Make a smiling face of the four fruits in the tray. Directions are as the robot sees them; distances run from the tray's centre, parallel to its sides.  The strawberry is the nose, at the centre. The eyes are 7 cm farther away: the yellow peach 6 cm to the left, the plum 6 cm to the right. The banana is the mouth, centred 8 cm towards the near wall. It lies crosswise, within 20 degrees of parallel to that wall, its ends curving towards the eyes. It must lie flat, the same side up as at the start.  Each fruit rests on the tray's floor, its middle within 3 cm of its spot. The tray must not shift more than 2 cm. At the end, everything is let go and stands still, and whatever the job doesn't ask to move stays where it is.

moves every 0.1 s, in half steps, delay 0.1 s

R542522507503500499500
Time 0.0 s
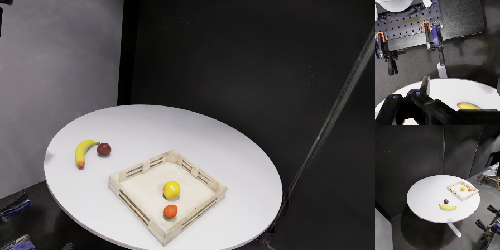C527 R397550377491597479434510575084e369459279

R584544515
R624564519505500497500
R647578520504498499500
R651582522506498500500
R650582524506498500500
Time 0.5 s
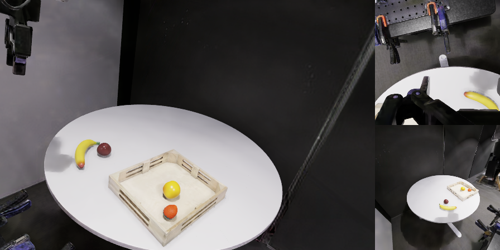C527 R416559380493598483435509576084e374457286

R648580525504496499500
R645578526505496497500
R646574529505496497500
R648572531505496497500
R649572532505496497500
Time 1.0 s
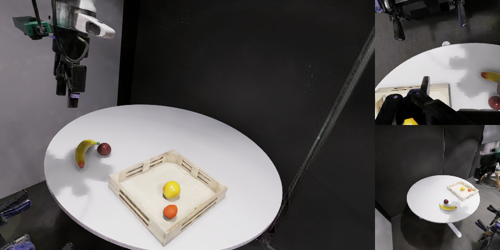C527 R441574383495599487435506576084e386455301

R651574532504496499500
R653576535504496499500
R655578536504496499500
R657578534505496497500
R657580534505496497500
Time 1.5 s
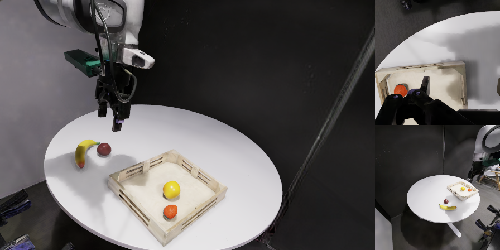C527 R467587388496600491435504576084e403459315

R658580532505496497500
R658580532505496497500
R660580533505496497500
R660582533505496497500
R659582535506496496500
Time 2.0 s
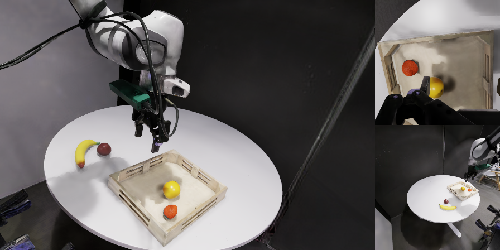C527 R493600392497600495435502576084e422469327

R659584535506496496500
R658584537508496496500
R658584537507496498500
R618562530504498499500
R577542523
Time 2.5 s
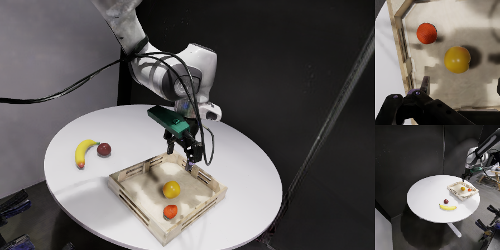C527 R519614396500600499435501576084e437483334

R537520516
R515504513
R506496508
R501496504
hold
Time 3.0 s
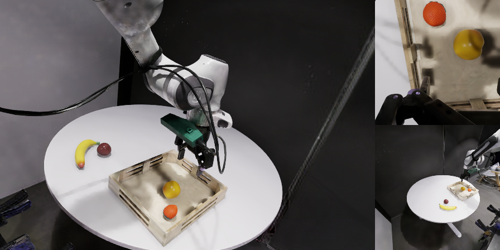C527 R524616398500600499434501575084e442489336

R496506499
R499506497
R499506497
hold
hold
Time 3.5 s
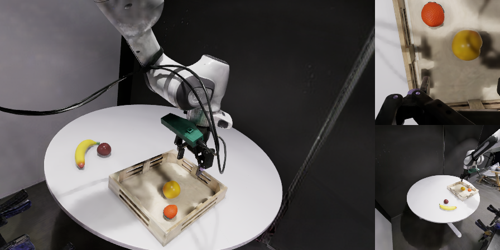C527 R523617398499600499434500575084e442489337

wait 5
R479518500
R458540499
R451546497
R449566494
R456576494
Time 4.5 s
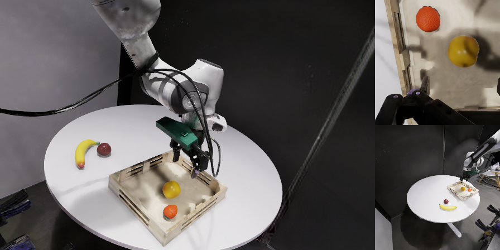C527 R518622399499600499433500574084e442490338

R466570493
R478568495
R489560496
R494552498
R498546499
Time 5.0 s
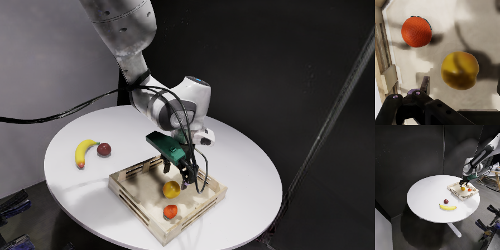C527 R514634398498600499433500574084e443494340

R499538502
R501532503
R503526505
R504524506
R504524508
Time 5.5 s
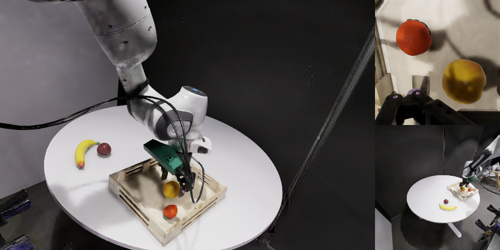C527 R514640397498600499433500574084e445498341

R504524508
R502520507
R503516505
R503510505
R503506505
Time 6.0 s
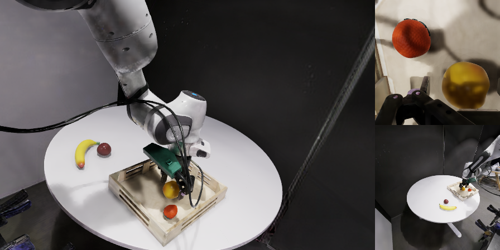C527 R514642397498600499433500574084e446499342

R503504505
R502504507
R503504505
R501504503
hold
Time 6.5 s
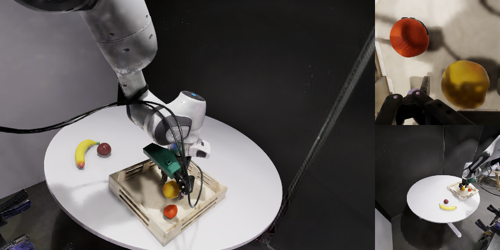C527 R514643398499600500434500575084e446500342

hold
hold
hold
hold
R501498498500498500460
R500498500500498500460
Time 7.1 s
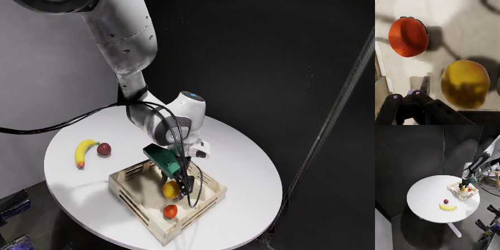C527 R514643398500600499434500575081e446500342

R500498500500500500460
R498498499502500501460
R498500499502500501460
R498500499502500501460
R496500499500500500460
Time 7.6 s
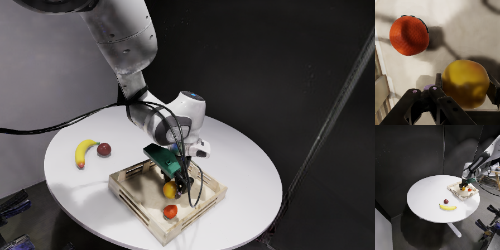C527 R515643398500600499434500575054e446500342

R496500499500500500460
R496500499500500500460
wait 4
R496464505500490500490
R496430511500482500490
R495416536502470501490
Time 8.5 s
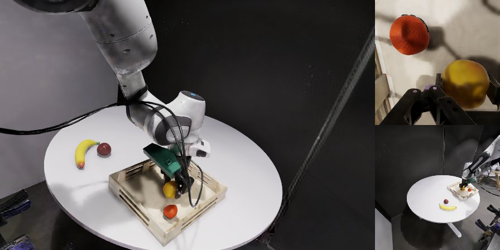C527 R515642399501600500432501574054e445499342

R490414556499462502490
R488432549499466504490
R490456562497464503490
R495478572497462503490
R500490565497466503490
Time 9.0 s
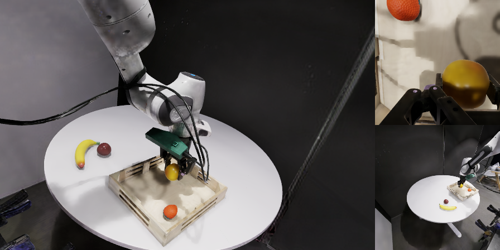C527 R513630409501600501419500559053e443496342

R501510574497466503490
R506524573495466503490
R507532570495466503490
R509540556495472503490
R511542537497478503490
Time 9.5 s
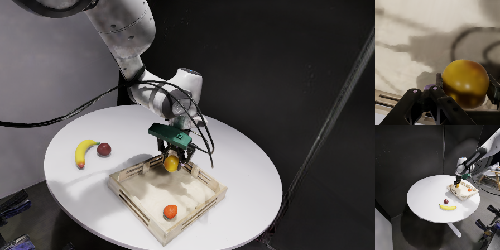C527 R511633421501600501410500543053e444502346

R513540523497482503490
R512534514497484501490
R510526514497488501490
R508520513497488501490
R508518515497490501490
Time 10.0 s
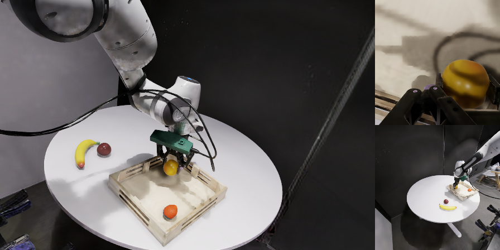C527 R512640423500600500407500537053e446508348

R508518515499490502490
R508518515499490502490
R506514513497490501490
R507508511497492501490
R507504511497494501490
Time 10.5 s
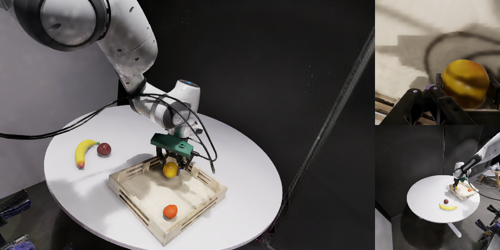C527 R512643424500600500406500534053e446511349

R508500509
R506498508
R504498508
R502500507
R503502505
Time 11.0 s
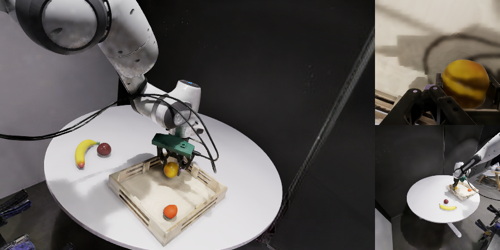C527 R513642424500600500405500532053e447512349

hold
hold
hold
hold
hold
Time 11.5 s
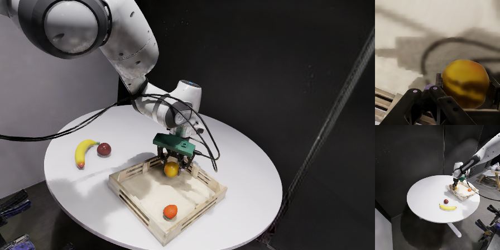C527 R513643425499600499405500532053e447514350

hold
hold
hold
hold
hold
R496498499502500501524
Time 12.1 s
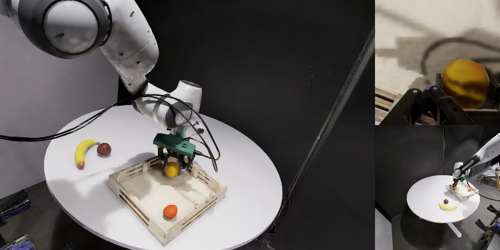C527 R513643425500600499405500532053e447514350

R496498499502500501524
R496496499500500500524
R498496499501500498517
R497450497501496498509
R497402495501492498500
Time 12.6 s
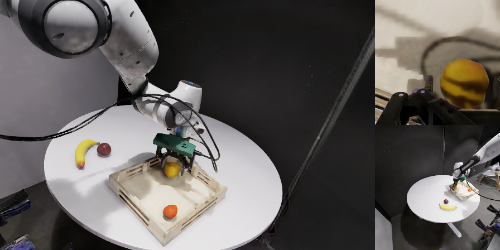C527 R513642425499600500405500532077e446511349

R498374461500476500500
R494362427499464502500
R490394396499460504500
R485430379499462504500
R481460378499464504500
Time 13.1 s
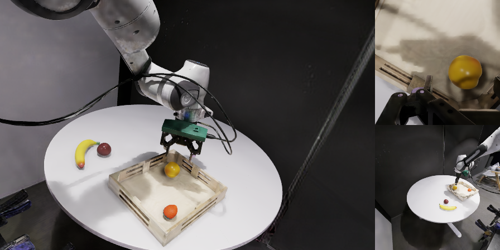C527 R516623416500600500401500514077e444498343

R478480411499472502500
R480488420501472498500
R484492421501470498500
R487492412501466496500
R493490426503472497500
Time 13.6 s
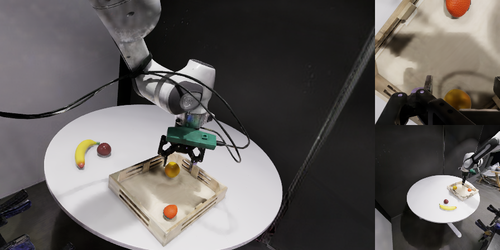C527 R515622399498600499400498497077e444489333

R496496423503472497500
R494502422503470497500
R494508414501466496500
R494506435501472496500
R494524448503472497500
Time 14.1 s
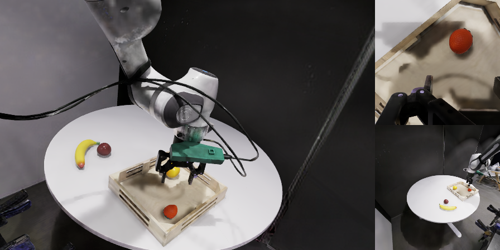C527 R515624383498600498402497480077e445486326

R494544460504470495500
R495558465504468495500
R497552476503474497500
R502554492503482497500
R507552504503488497500
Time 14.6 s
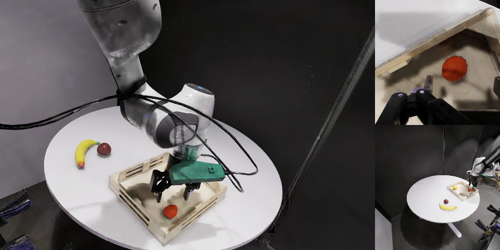C527 R513633374498600498406497467077e447487323

R509548511504492495500
R510546514504494495500
R515540513504496495500
R517534512501496496500
R519528513
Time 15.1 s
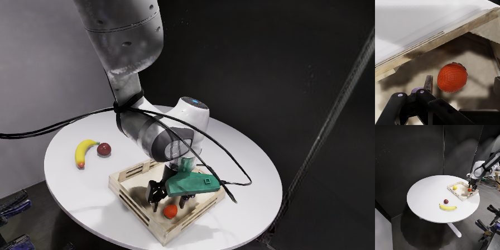C527 R512640374497600499406497465077e450491324

R520526515502496494500
R520526515502496494500
R518526514502498494500
R518522514502498494500
R518516514502498494500
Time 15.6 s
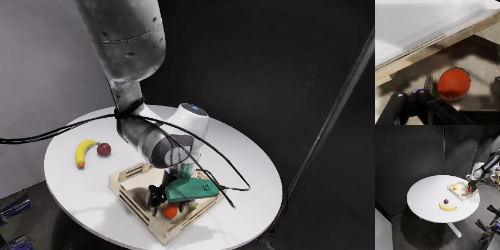C527 R512644374497600499406497465077e452493324

R516510516502498494500
R516506516502496494500
R516506516502496494500
R517506514502496494500
R513506513
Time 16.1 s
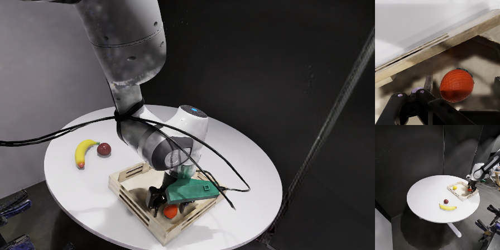C527 R514644375499600500407499463077e452494325

R508506509
R504504508
R501500504
R499498504
R497496503
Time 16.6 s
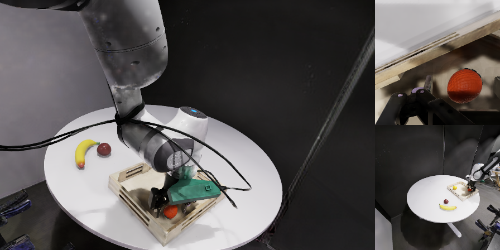C527 R515645376500600500407500463077e453496325

R496498501
R496498499
R497498497
R497498497
R497498497
R497498497
R497498497
R497498497499500502460
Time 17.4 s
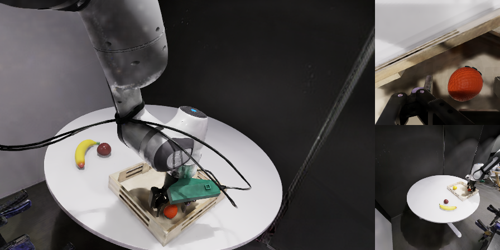C527 R515645376500600500407500463077e453496325

R497498497499500502460
R497498497499500502460
R497498497499500502460
R497498497497500501460
R497498497497500501460
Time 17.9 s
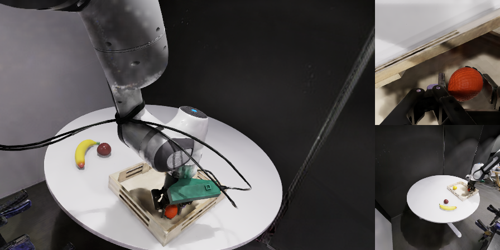C527 R515645376500600500407500463042e453496325

R497500497498500499460
R497500497498500499460
R499500497498500499460
R498500499
R498500499
R498500499
hold
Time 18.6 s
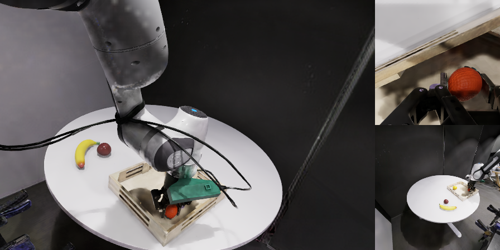C527 R515645376500600500407500463042e453495325

R499458508500496500490
R498418518500492500490
R495412547500488500490
R492420571502486501490
R490442583502484501490
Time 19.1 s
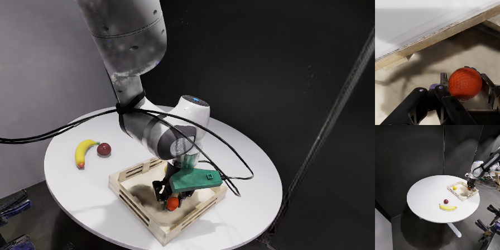C527 R514636381500600499408499461042e450492326

R491478592502484501490
R497502594502484501490
R502518591504486501490
R510524573504488501490
R516538554504492501490
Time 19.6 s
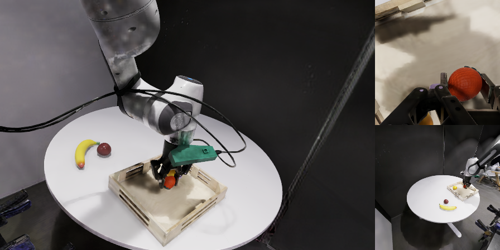C527 R509632395500600498412499452042e448491330

R520546536504494501490
R523550526504494501490
R522548524504494499490
R522542524504494499490
R521536526504494499490
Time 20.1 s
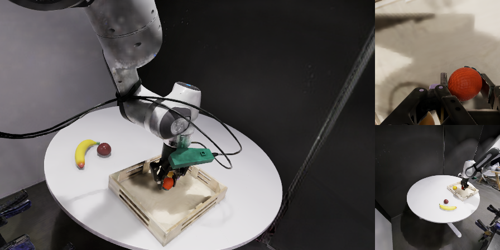C527 R509639398499600497413498451042e450496333

R523532526505494497490
R524530524505494497490
R522530524505494497490
R522528522505496497490
R524522518505496497490
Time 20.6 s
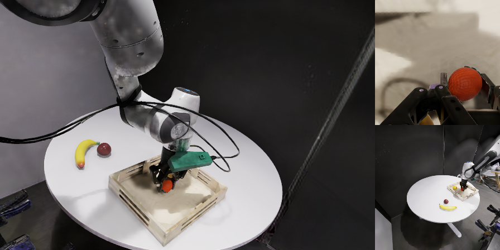C527 R509642399498600497414497449042e451500334

R524518516505496497490
R524514516506496496490
R523512514506496496490
R523510514506496496490
R522510516505496497490
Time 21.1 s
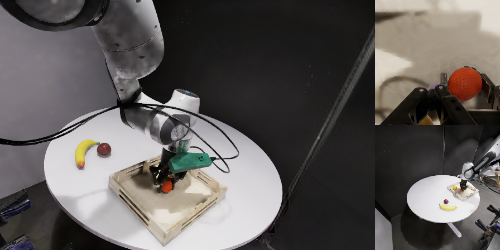C527 R509643400499600498414498449042e451501335

R519510513505496497490
R513510511
R506506506
R501502503
hold
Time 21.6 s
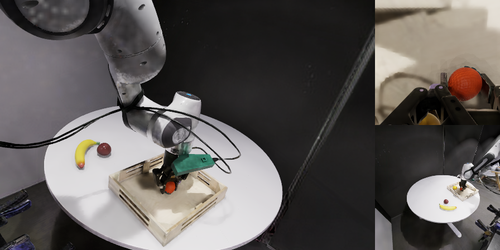C527 R512645402500600500415500448042e452503335

R498496499
R498496499
R496496499
R496496499
R496496499
R496496499
R496496499
R496496499
R496496499499502502540
R496496499499502502540
R497496497499500502540
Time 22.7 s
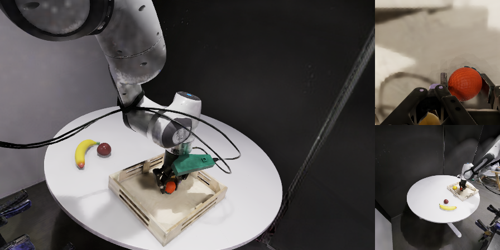C527 R512645402500600500415500448049e452503335

R497496497500500500534
R497450497500498500526
R497406497500498500518
R474374508499488502510
R448358517499478502500
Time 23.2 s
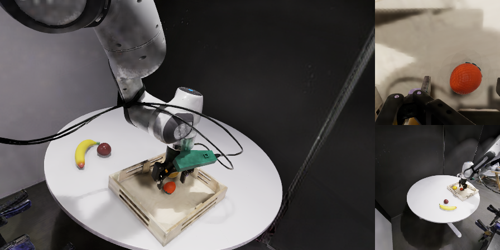C527 R513636403501600500415501447084e450498334

R410384532499472504500
R381416541497468503500
R364456550497466503500
R357482557497466501500
R361496560497466501500
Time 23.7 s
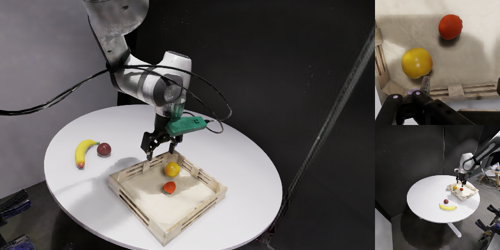C527 R494620414499600501427500432084e441486334

R368500562499466497500
R376500563499464496500
R380498566499464496500
R381498569502466494500
R382498571502466494500
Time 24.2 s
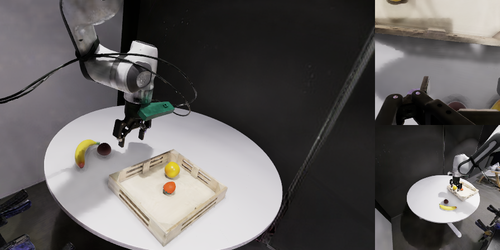C527 R467620428498600499443498418084e434484340

R382500571502466494500
R384504574502466494500
R390524572501466496500
R397546570501468496500
R436546553503478499500
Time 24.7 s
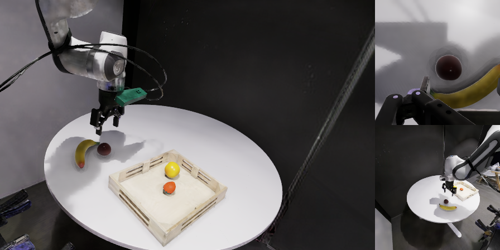C527 R443621440499600499463498407084e428485347

R472536539503488499500
R505524529
R520514523
R518508521
R517508518
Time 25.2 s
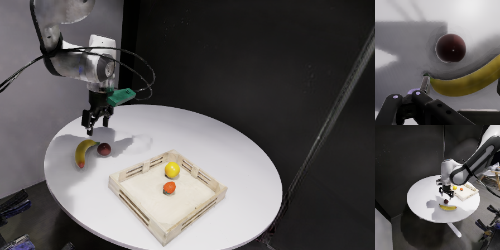C527 R438624443499600498468498405084e427488351

R512508514
R505508512
R498506508
R494502504
R496498501
